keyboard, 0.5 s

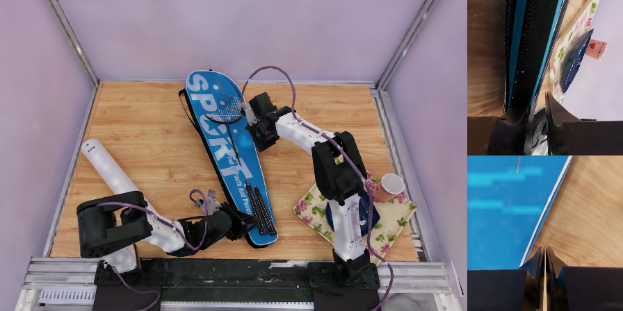R 99 943 580, -20 92 35, 84 -2 54, 0. L 62 924 311, 65 49 59, 35 -87 33, 10. Camera 982, 0 86 50, 100 -1 0

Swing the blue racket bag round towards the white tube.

L> a1 f1 j1 z12
